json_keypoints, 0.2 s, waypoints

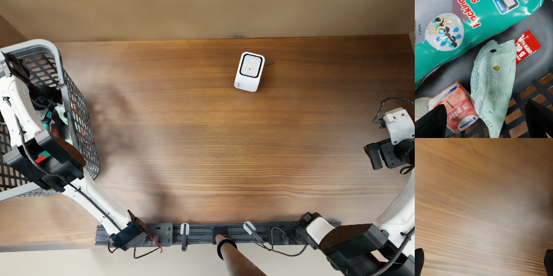R 235 -453 234, 47 -15 -87, 29 -90 31, 103. L 382 525 142, 8 9 -99, 95 -30 5, 64. Camera 37 37 912, 31 0 -95, -1 -100 0
{"right": {"points": [178.9, -435.3, 339.2, 216.7, -397.2, 215.6, 252.9, -508.3, 253.4]}, "left": {"points": [372.9, 514.6, 261.5, 422.2, 512.5, 144.4, 342.1, 537.4, 140.3]}}

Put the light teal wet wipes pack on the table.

{"right": {"points": [178.6, -435.5, 339.1, 216.6, -397.3, 215.5, 252.7, -508.5, 253.3]}, "left": {"points": [375.4, 517.4, 259.8, 427.1, 513.8, 143.8, 349.3, 544.4, 138.4]}}
